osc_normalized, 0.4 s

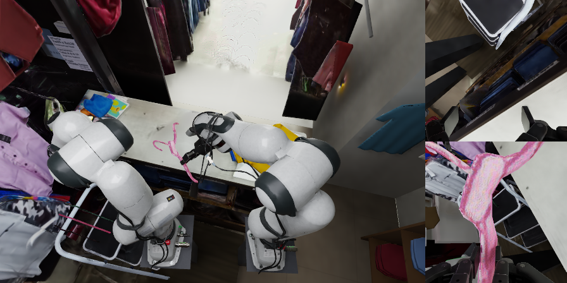R 289 161 177, -27 68 -68, 58 -45 -68, 24. L 336 561 99, -5 -30 -95, 82 53 -21, 85. Camera -171 -3 1184, 50 3 -87, 3 -100 -1

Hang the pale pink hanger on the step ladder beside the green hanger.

[-0.017, -0.005, -0.002, 0.030, 0.022, -0.006, 1.00, 0.174, -0.243, 0.143, -0.122, 0.132, 0.251, -0.88]
